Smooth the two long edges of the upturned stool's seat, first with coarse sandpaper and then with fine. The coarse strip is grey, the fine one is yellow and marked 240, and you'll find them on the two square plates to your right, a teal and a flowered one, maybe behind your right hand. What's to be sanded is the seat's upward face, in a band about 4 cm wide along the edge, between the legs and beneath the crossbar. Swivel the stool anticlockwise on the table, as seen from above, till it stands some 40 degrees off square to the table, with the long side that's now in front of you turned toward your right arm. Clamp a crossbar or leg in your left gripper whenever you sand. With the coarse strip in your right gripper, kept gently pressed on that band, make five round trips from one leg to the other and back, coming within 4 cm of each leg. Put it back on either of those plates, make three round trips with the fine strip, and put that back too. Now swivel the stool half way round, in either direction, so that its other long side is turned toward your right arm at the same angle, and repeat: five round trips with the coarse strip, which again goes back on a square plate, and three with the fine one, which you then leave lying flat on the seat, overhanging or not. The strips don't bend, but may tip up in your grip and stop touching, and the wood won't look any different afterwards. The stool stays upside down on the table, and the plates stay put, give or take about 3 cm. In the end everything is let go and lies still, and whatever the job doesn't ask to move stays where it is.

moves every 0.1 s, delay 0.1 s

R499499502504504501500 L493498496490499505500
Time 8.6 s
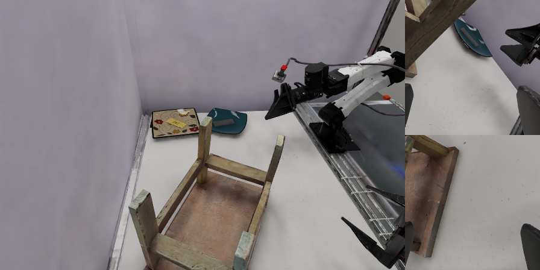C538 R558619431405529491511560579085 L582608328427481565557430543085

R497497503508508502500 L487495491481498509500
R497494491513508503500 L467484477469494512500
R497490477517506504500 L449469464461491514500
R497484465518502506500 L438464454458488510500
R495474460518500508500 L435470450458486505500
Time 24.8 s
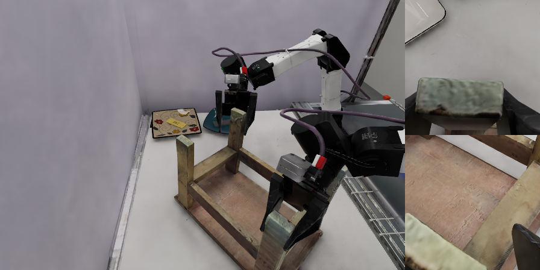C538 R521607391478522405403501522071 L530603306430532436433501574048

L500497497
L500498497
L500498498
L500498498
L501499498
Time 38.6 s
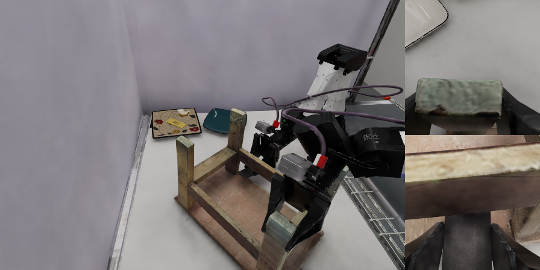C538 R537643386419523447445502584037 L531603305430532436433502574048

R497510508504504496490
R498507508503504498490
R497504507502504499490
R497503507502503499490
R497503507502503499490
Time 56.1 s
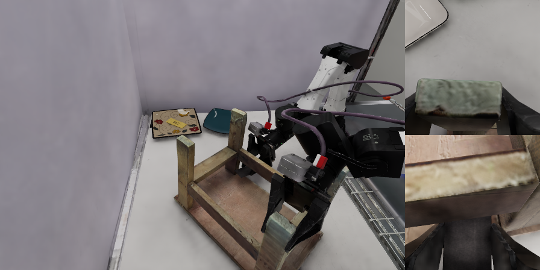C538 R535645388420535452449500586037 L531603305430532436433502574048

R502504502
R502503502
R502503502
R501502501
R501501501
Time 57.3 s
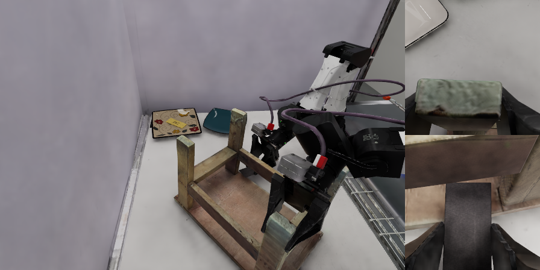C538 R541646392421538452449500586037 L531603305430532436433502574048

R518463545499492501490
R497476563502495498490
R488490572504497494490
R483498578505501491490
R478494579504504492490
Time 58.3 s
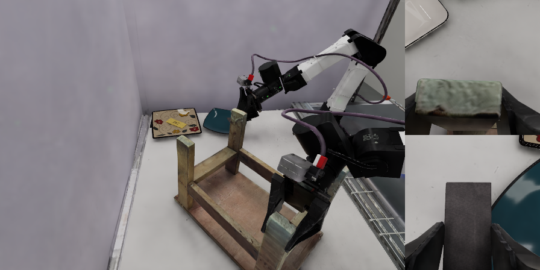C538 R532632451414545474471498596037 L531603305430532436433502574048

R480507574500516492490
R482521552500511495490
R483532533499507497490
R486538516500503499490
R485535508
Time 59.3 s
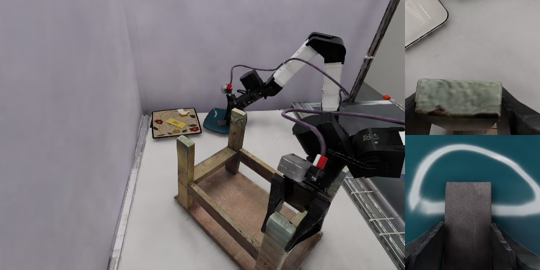C538 R524654475417555490489501599037 L531603305430532436433502574048

R495497501500500503490
R496497501500500503525
R497498501500500502525
R497499500500500502525
R498499500
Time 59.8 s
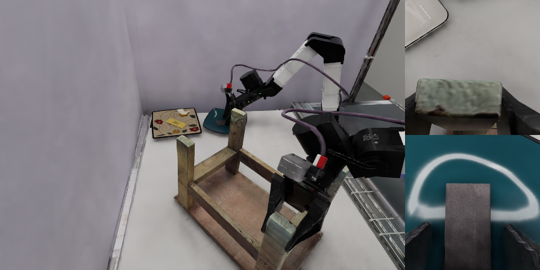C538 R523653475416553491489500599059 L531603305430532436433502574048

hold
hold
hold
hold
hold
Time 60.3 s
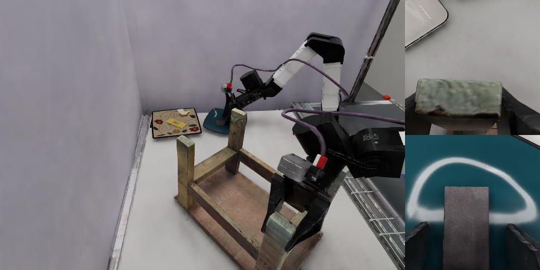C538 R523653475415552491489499599061 L531603305430532436433502574048

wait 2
R500490497497500502500
R500480495495499505500
R500456498495502511500
R499431503495504518500
R488421514499515521500
R477423523501524521500
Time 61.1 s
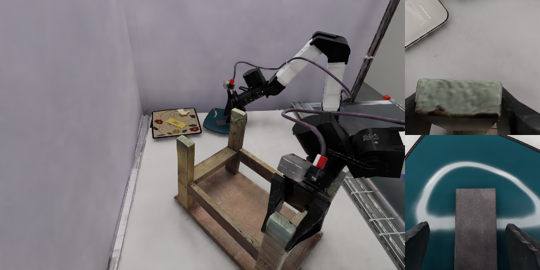C538 R523645474412546490491503600061 L531603305430532436433502574048

R460455524502535515500
R445480521502543509500
R430491510503544508500
R426496507503544508500
R430495507502542508500
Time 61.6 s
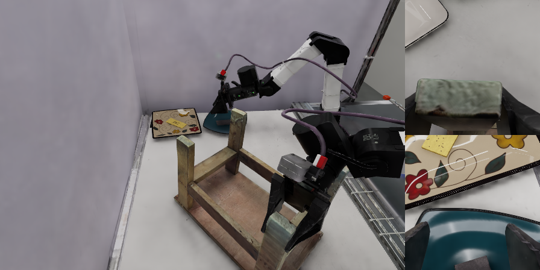C538 R506637474409536522523499597061 L531603305430532436433502574048

R433491506502539508500
R443491503501531506500
R454497500500525502500
R471501499500516499500
R480503498500510496500
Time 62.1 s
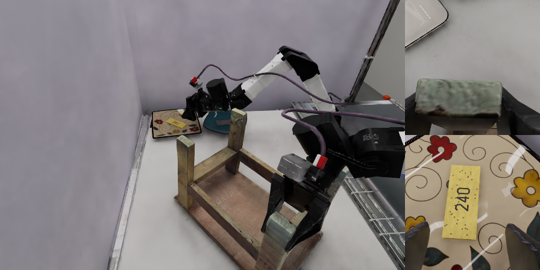C538 R479639470418529550552501585061 L531603305430532436433502574048

R492501501501506496500
R497496503501505497500
R501494503501504499500
R500492503501504500500
R499491503501503500500
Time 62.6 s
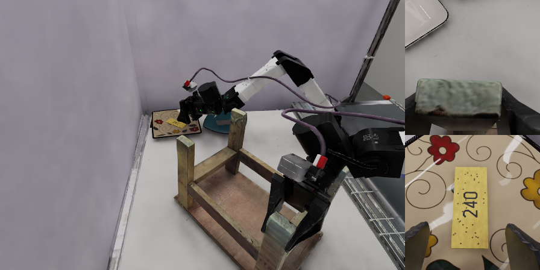C538 R476642469421532553556499583061 L531603305430532436433502574048

R499491503500503500500
R499492502
R499494501
R501497500
hold
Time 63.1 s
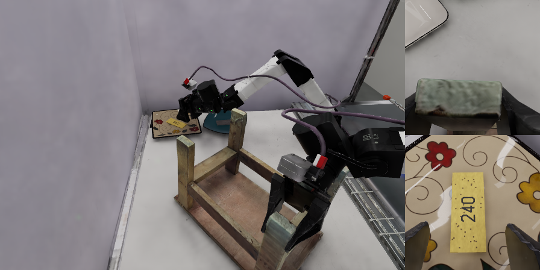C538 R476640470423531555558499582061 L531603305430532436433502574048

hold
R500498500
R499497500
R499497500
R499497500
R499497500
R499497500
R499497500
R494502503
R489507507
R478520513500498501500
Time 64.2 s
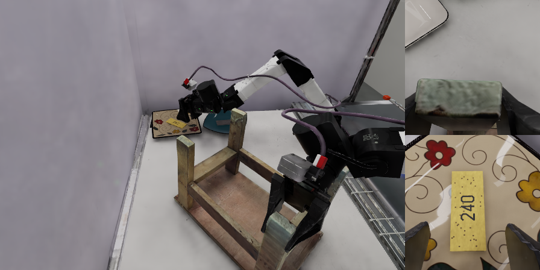C538 R475639470423531555558499581061 L531603305430532436433502574048

R471537520
R474549520501497498500
R480550522501497497500
R489537516501497498500
R490522510501497501500
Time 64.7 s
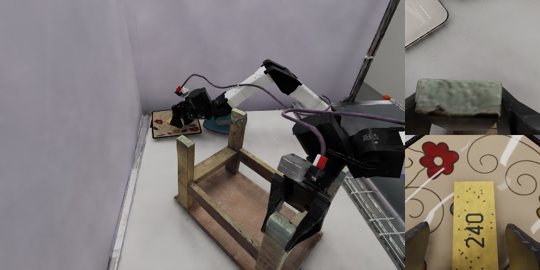C538 R468650474423532555558499582061 L531603305430532436433502574048

R491509506501497503500
R493510505501498502500
R496507505
R497503506
R498503506
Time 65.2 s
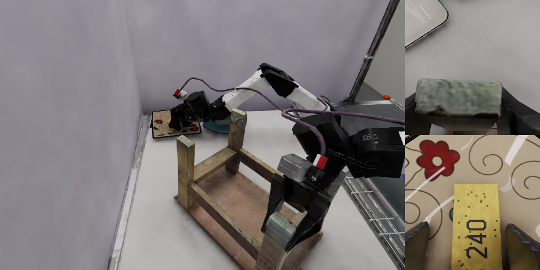C538 R465654475422531554557500582061 L531603305430532436433502574048

R498503506
R498504506
R499504506
R499505506
R499505506
R499505505
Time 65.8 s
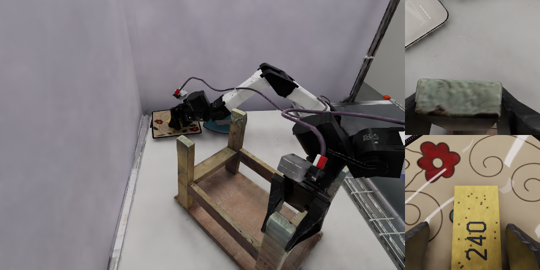C538 R465653475421531553556499583061 L531603305430532436433502574048

R499504502
R500503500
R501503498
R501503498
R501503499
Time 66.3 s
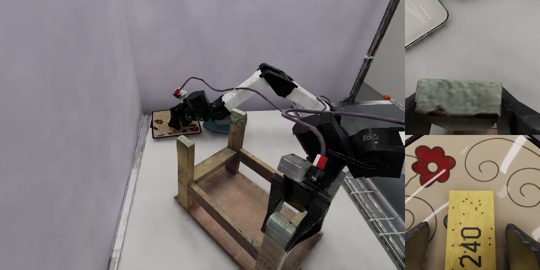C538 R465654477421530553556499583061 L531603305430532436433502574048

R501503499
R501503499
R501503499
R501503499
R501503499
R501503499
R501500500500500499492
R501497500500500499492
R501497500500500499460
R501497500500500499460
R502497500500500499460
R502497501500500499464
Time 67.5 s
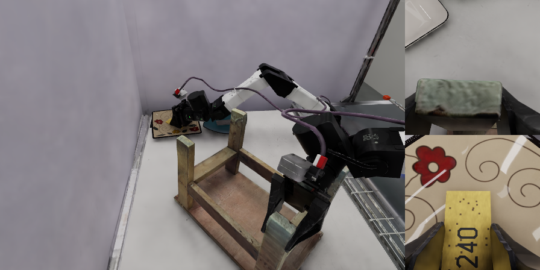C538 R465654476421530553556499583037 L531603305430532436433502574048

R502497500500500499464
R502497500500500499464
R502481500502500501490
R502464501504500503490
R502453501504500504490
R501444501503500507490
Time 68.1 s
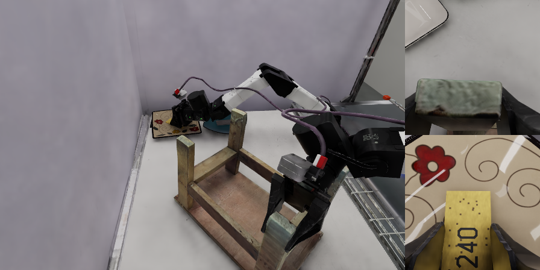C538 R465653477421531553555498583037 L531603305430532436433502574048

R500448501502501508490
R500460501502501507490
R501475501501501505490
R502483501501501503490
R502484501501501503490
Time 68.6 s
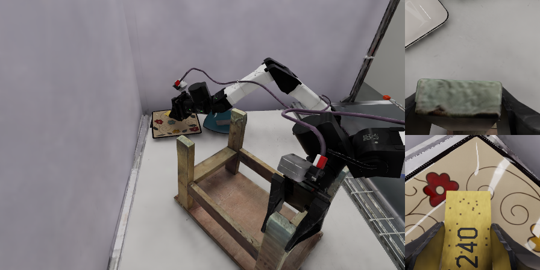C538 R464643477420527553555498584037 L531603305430532436433502574048

R502484501501501503490
R501484501501501504490
R500483501501501504490
R499485501500501504490
R499490501500501503490
R499496500
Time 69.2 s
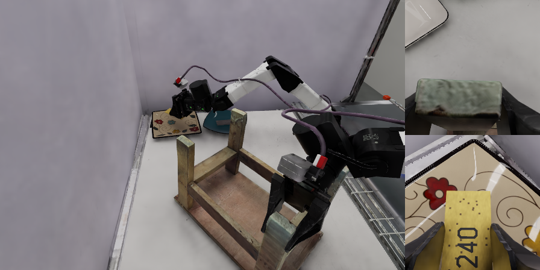C538 R465640477420526554555498583037 L531603305430532436433502574048

hold
R499503499
R499503499
R499504499
R500504499
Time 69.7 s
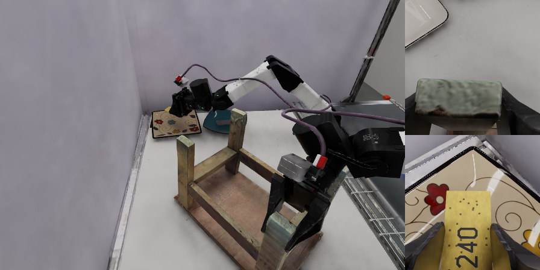C538 R465638477420524554556499583037 L531603305430532436433502574048

R500504499
R500504499
R500504499
R500504499
R506499490500493499490
R512495480500486499490
R531482466500476499490
R543458454500468503490
R553445447499464507490
R556441444499462511490
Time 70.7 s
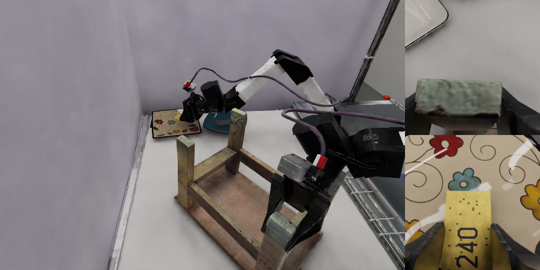C538 R476644472416533543544496590037 L531603305430532436433502574048

R560460442499461511490
R565485441500460508490
R569501441500460505490
R571503442500460505490
R570498446500462507490
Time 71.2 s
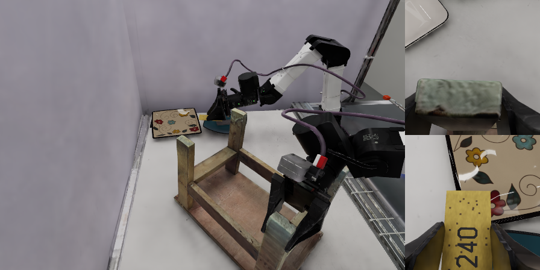C538 R506634453404528501502501600037 L531603305430532436433502574048

R569494449500465508490
R563496452500471508490
R558501452500476507490
R549507448500481506490
R543511444500485505490
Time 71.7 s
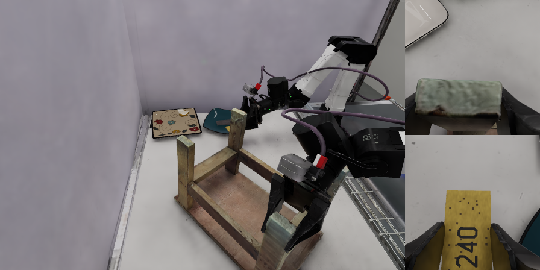C538 R533636436408523470469502595037 L531603305430532436433502574048

R534513438499489505490
R528513436499494505490
R522511432498494506490
R519514431497494505490
R502511440498496503490
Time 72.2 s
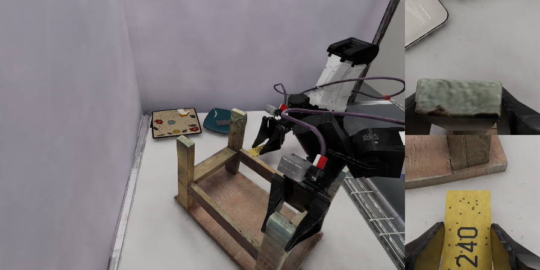C538 R548643408415521451450499587037 L531603305430532436433502574048

R486506447498497501490
R466496462499501500490
R456492471500503498490
R464503486503504493490
R474515495505504489490
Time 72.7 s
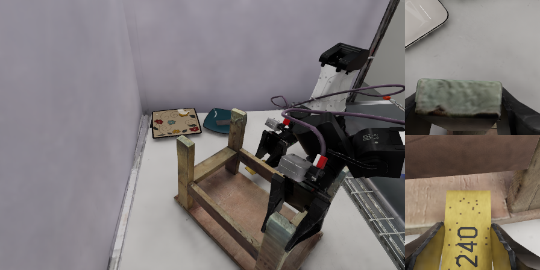C538 R542642389417517447446499584037 L531603305430532436433502574048

R484522502506504488490
R489522504506503489490
R491519505504503491490
R493515504503502493490
R494512502502502495490
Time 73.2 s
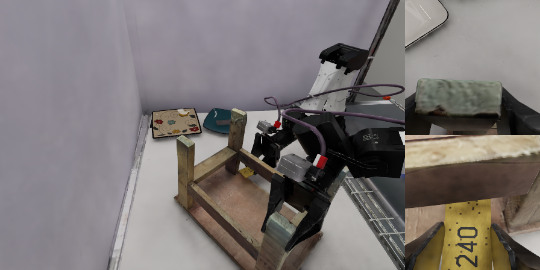C538 R538644388417525450448499585037 L531603305430532436433502574048

R494510502502501496490
R493508501501501496490
R494507501501501497490
R495507500501501497490
R498506500
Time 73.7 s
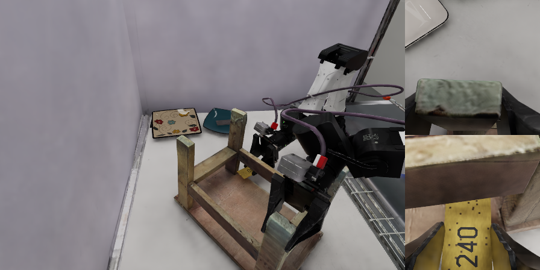C538 R537645389417527451449499586037 L531603305430532436433502574048

R500504500
R499500500
hold
R499498500
R500498499
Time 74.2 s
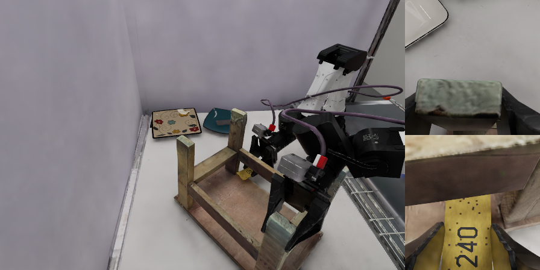C538 R536647389418530452450500586037 L531603305430532436433502574048

R500498499
R500498499
R500498499
hold
R500498499
hold
R506513504501501493490
R511528510503502486490
R513531511503502484490
R513530512504502485490
R516521500503499489490
R520518490503496491490
R535518472503489492490
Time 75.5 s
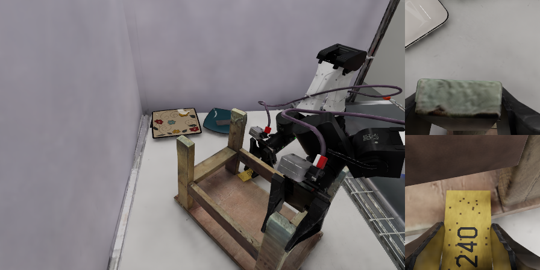C538 R537651391419537454452503588037 L531603305430532436433502574048

R548517455504484493490
R566517438505476494490
R575515433506473496490
R576514441508472500490
R574514449510472502490
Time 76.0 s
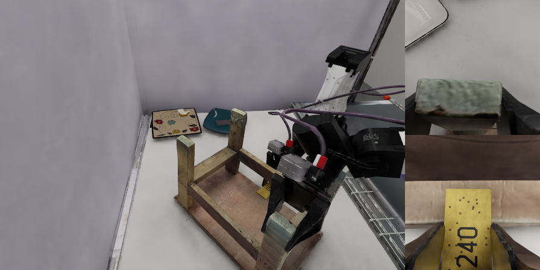C538 R554652371432538438434503575037 L531603305430532436433502574048

R560513465510477503490
R546513478510482504490
R519512497508492502490
R501512510507498501490
R477512528506507500490
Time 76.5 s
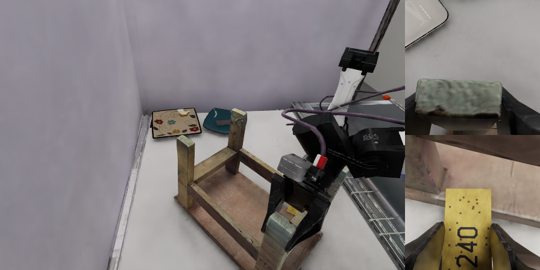C538 R570652357445539426419497559037 L531603305430532436433502574048

R459512543506513499490
R441511562505521498490
R436511573503525496490
R444511574501526494490
R452510572498525493490
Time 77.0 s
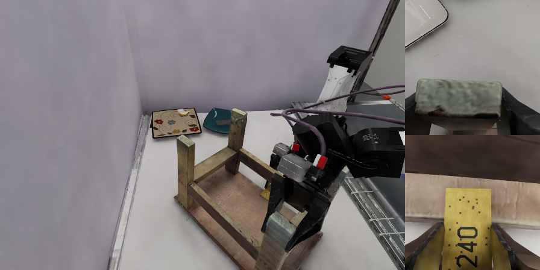C538 R550652374430539440434497575037 L531603305430532436433502574048

R469510556497520493490
R480510543497516493490
R499510515498506494490
R512510495500499495490
R531511471501491496490
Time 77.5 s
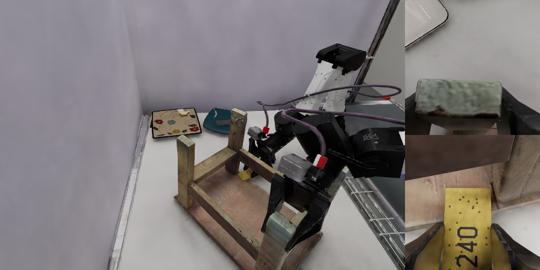C538 R537652392420539455452504588037 L531603305430532436433502574048

R545511452502484496490
R564511434503476497490
R573512431505473498490
R575511439507473501490
R574511447509473503490
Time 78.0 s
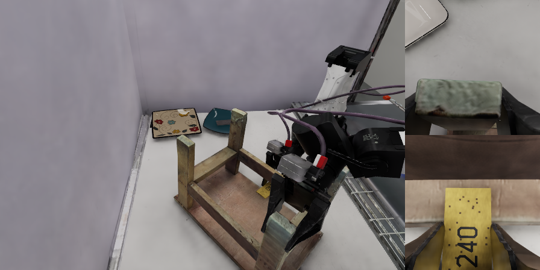C538 R551652374430539440437504577037 L531603305430532436433502574048

R559511464509478504490
R545511477509482505490
R517510497508492504490
R498509510506499502490
R474509528505508501490
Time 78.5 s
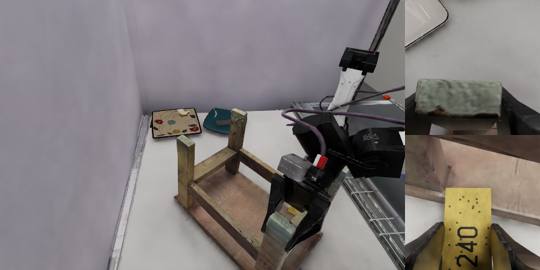C538 R571653357446539426419497558037 L531603305430532436433502574048

R456509543505514500490
R439508562504522499490
R435509571502525497490
R443509573500525495490
R451509571497525493490
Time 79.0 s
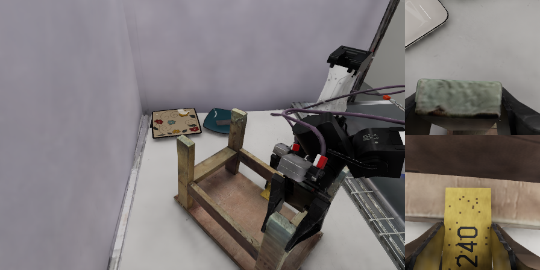C538 R550652374430539440434497575037 L531603305430532436433502574048

R468509555496520493490
R481508540496515493490
R495508520497507495490
R502507508499503496490
R502499498502499500490
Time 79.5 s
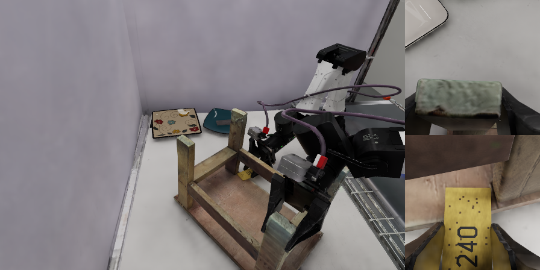C538 R537652392420539455452504588037 L531603305430532436433502574048

R499491491504496504490
R499491491504496504490
R499492494503497504490
R502496495503497502490
R504498496503497501490
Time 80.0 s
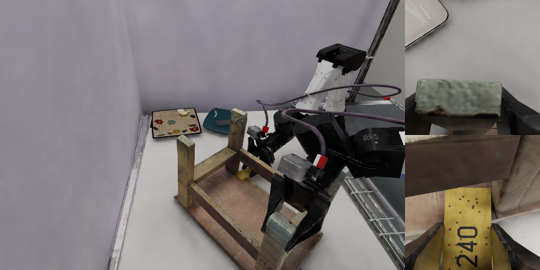C538 R536651391419538455452502588037 L531603305430532436433502574048

R504498496503498501490
R504497496502498501490
R503496496
R501495498
R499496500
